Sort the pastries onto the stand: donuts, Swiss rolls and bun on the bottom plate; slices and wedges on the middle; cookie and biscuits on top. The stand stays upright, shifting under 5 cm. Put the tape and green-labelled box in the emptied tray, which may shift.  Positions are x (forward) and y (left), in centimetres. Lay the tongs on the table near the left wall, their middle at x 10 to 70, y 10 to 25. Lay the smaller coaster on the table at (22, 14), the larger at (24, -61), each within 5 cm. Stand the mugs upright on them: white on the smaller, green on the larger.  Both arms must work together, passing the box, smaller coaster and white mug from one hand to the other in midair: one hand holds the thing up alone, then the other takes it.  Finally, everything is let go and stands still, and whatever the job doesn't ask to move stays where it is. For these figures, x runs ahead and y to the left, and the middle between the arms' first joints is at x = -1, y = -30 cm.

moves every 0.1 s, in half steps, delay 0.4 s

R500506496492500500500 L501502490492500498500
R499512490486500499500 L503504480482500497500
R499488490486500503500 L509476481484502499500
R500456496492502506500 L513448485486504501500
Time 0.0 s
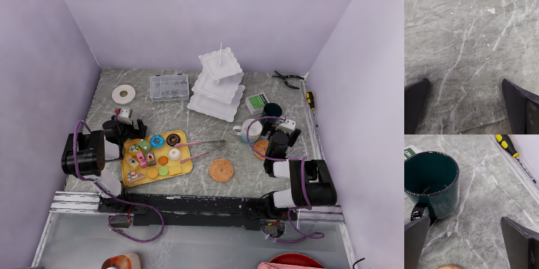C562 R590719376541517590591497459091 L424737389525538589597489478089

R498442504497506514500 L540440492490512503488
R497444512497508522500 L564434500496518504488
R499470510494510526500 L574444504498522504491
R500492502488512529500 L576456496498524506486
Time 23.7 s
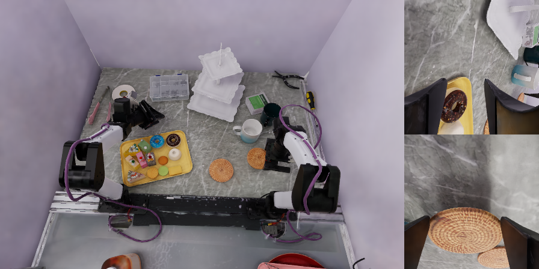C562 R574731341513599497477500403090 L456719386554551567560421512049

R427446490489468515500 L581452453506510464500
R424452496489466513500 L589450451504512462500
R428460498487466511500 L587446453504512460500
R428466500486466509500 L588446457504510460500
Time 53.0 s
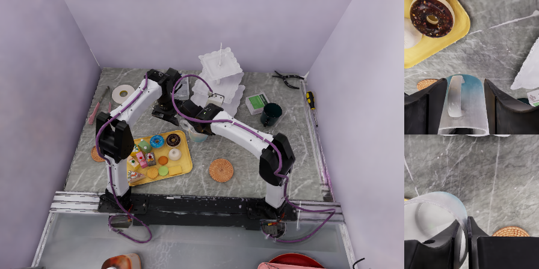C562 R509707368521577560594500466009 L475710378502600505532495594046

hold
hold
hold
hold
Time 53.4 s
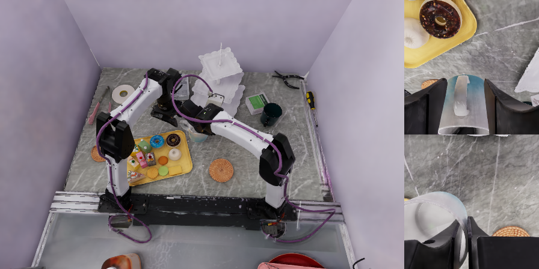C562 R509707368521578559594501466009 L474710376499600502533498595046

L506500502504494498500
L512498499506488498500
L521500491506488498500
L527502482506490498500
L523500483506492498500
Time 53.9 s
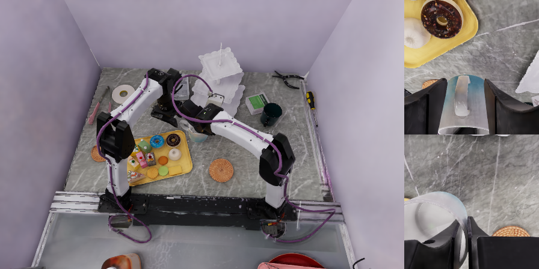C562 R509707368521578559594501466009 L474710376499600502532499595046

L521496487506494498500
L516492493506496496500
L514494495506498496500
L514496495506498496500
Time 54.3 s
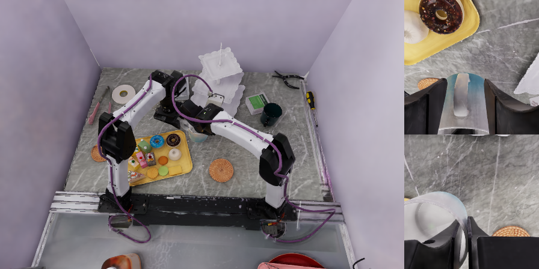C562 R509707368521578559594501466009 L478712374498600501529499596046

L514496495506500498500
L514498491
L514500491
L510500493
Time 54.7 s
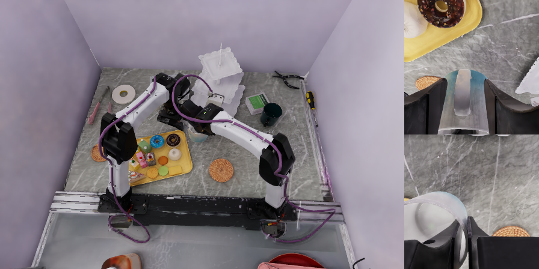C562 R509707368521578559594501466009 L480712373498600502527498596046

L504500496
hold
hold
L496502498
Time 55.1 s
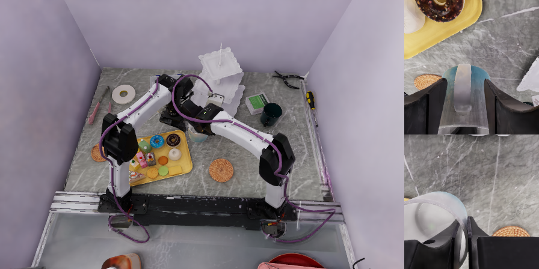C562 R509707368521578559594501466009 L483712372498600503528497596046

L496500498
L498498498
L500490500
L500488502
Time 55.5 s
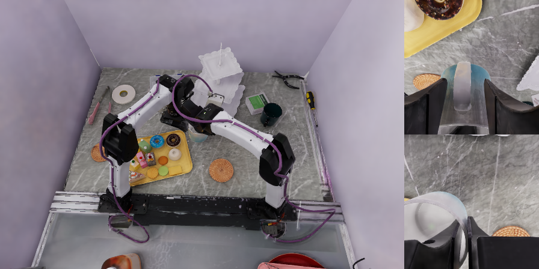C562 R509707368521578559594501466009 L483712372498600503528497596046

L498488500
L498490500
hold
hold
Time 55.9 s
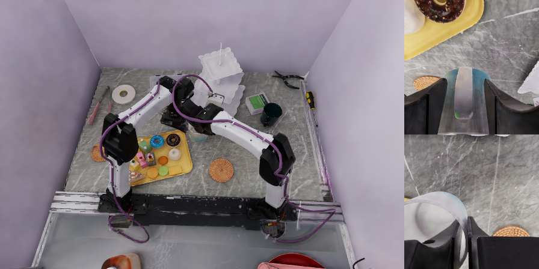C562 R509707368521578559594501466009 L483713372498600503527497596046

hold
hold
L500504498498502500460
L500504498498502500460
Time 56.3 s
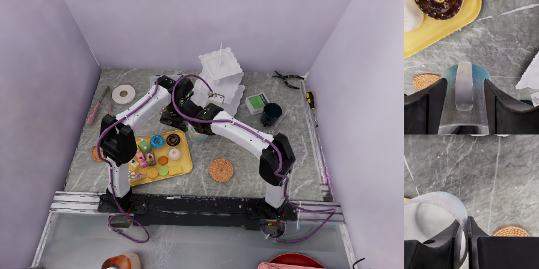C562 R509707368521578559594501466009 L483712372500600505527495596046

L500504498498502500466
L500504498498502500485
L500504498498500500485
L500504498498500500485
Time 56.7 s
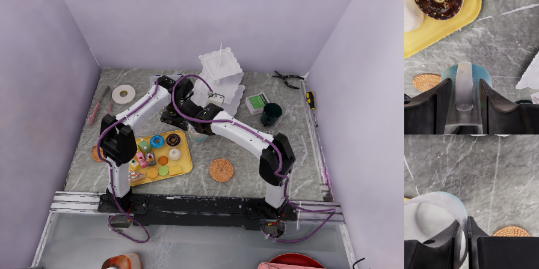C562 R509707368521578559594501466009 L483712372499600505528495596016

hold
hold
L502504498
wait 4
R500500500502500500531
R500502500500500500531
R502502498500500498526
R506512496498502494500 L504496504
R510524493493502490500 L504494504
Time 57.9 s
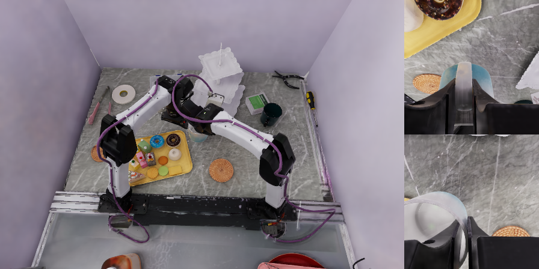C562 R509707368521578560594501466012 L483712372499600505528495596016

R510526493493502490500 L504492504
R510524493493502490500 L504492504
R508524494496502492500 L504492504
R508522496496500492500 L504492504
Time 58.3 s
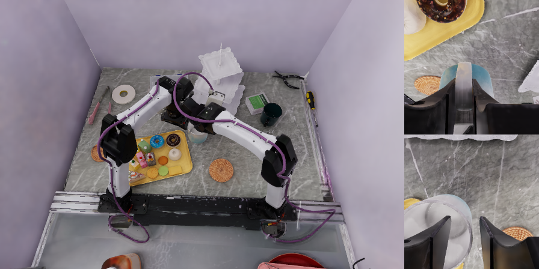C562 R508704369518576562594505466039 L482713371498600504528497596016

R506518496496500494500 L504492504
R504514496 L504492506
R510502491496500494500 L504494506
R513492489496500492500 L504494504
